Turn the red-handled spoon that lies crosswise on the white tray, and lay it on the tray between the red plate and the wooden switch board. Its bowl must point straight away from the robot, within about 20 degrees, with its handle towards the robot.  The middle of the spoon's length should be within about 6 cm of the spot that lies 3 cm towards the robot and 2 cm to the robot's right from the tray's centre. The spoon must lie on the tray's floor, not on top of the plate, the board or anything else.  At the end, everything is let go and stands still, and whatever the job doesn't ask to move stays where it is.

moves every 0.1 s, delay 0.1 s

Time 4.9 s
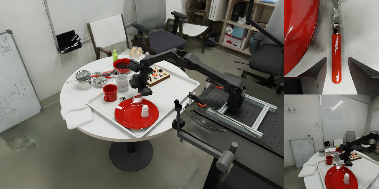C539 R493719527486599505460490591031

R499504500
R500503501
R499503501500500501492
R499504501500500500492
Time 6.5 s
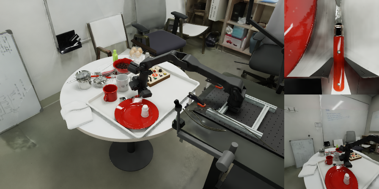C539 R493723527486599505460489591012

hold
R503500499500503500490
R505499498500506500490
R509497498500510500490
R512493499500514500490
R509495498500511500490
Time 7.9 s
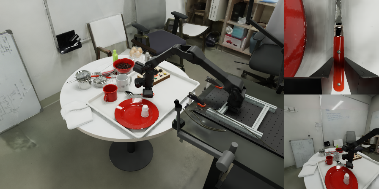C539 R504719525491599512503488599012

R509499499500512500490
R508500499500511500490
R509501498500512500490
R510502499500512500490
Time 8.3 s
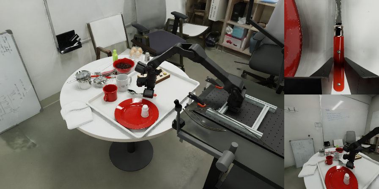C539 R508719525493599513520489597012

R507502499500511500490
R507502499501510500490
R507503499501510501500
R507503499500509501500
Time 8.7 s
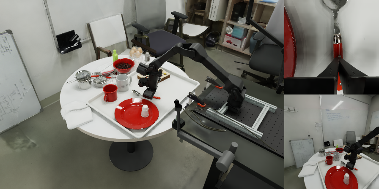C539 R512720524496599515537488592000

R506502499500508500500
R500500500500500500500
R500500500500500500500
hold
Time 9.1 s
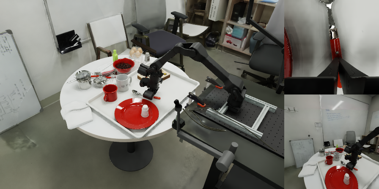C539 R513720524496599515540487591000

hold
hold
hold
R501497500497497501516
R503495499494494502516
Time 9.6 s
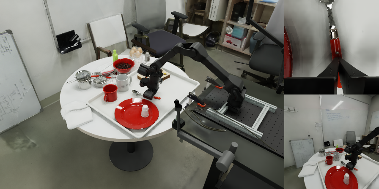C539 R513720524496599515541488590000

R504495498491491504530
R505496497490490505513
R503497499494494503509
hold
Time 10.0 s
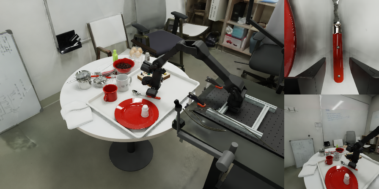C539 R515719523490600503531501595033

hold
hold
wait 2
R500502500500499500495
R500504500500499500495
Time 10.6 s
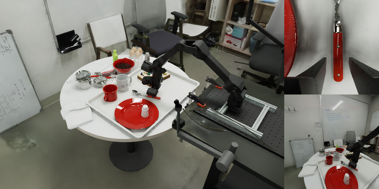C539 R515719523490599502531501595028

R500505501
R499505501
R498504501
R499504501
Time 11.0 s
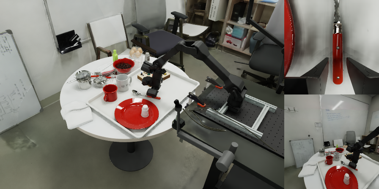C539 R515720524490599502530501595026

R500504500500499500500
R500504500500499500496
R500504500
R499505500
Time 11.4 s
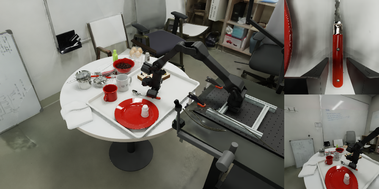C539 R515722524490599502529501596020

R499505500
R500503500500500500479
R499501500500500500479
R500501499500500500487
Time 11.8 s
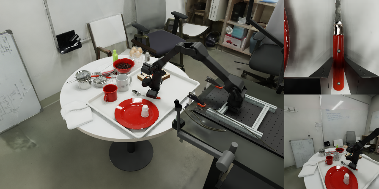C539 R514723524490599502529501596012

R499501499500500500488
R500501499500499500488
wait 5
R503499500500505499490
R504496500500509499490
R505497499499512499490
R504497499500512500490
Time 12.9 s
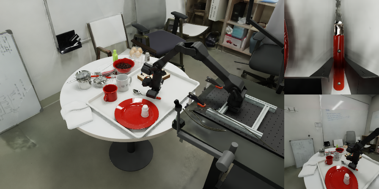C539 R516723523491600502538501592012

R503497499500512500490
R502497500500509500490
R502498500500509501490
R503499500501510501490
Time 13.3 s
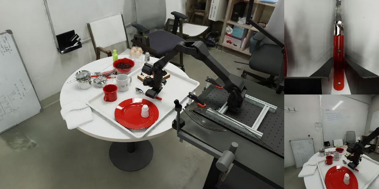C539 R517722523492600503550501587012

R504499500501511500490
R502498500500508500490
R501500501500506501490
R501501501500506501490
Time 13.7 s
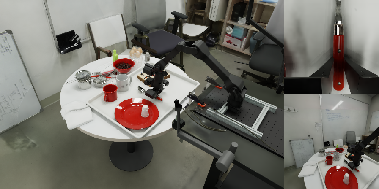C539 R519723523493600505560500580012

R501500501501504500490
hold
hold
hold
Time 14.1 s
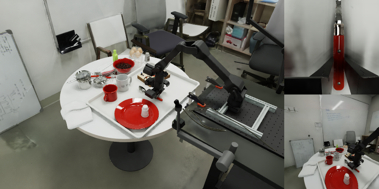C539 R519723523493600506563500577012

hold
R499499500500500501514
R499499500500500501509
R500500500500500500509
R500500500500500499495
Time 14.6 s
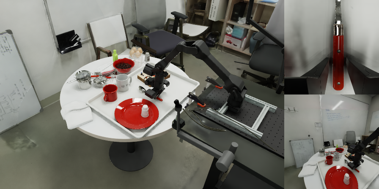C539 R519723523493600506563500577017

hold
hold
hold
hold
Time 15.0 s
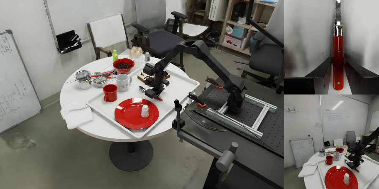C539 R519723523493600506563500577019

R501494499500500500510
R500488499500500501510
R500491499500500500505
R500490500500500500515
R500488500500500500515
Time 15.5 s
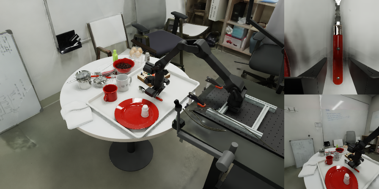C539 R519719522493600506563500577037

R500485500500500500508
R500484500
R500487500
R500488500500500500513
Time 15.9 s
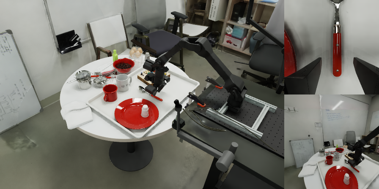C539 R519714523493600506563500577046

R500487500500500500513
R500485500500500500507
R500484500
R500489500
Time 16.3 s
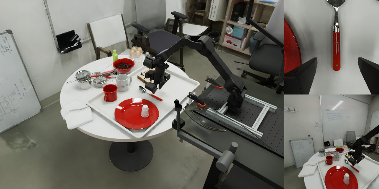C539 R519708522493600506563500577060

R500495501
hold
hold
hold
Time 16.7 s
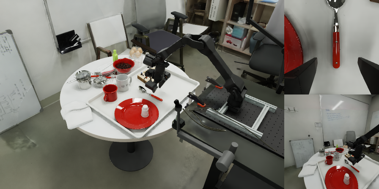C539 R519707522493600506563500577060

hold
hold
hold
hold
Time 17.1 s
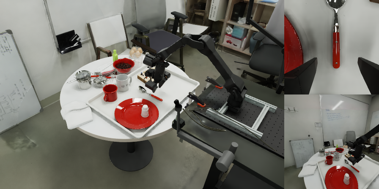C539 R519707523493600506563500577060

hold
hold
hold
hold
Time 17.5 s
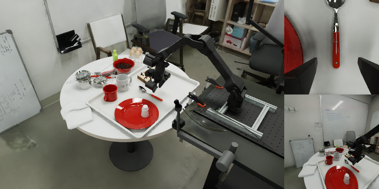C539 R519707523493600506563500577060

hold
hold
hold
hold
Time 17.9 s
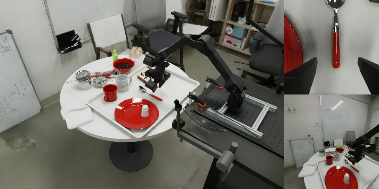C539 R519707523493600506563500577060

done
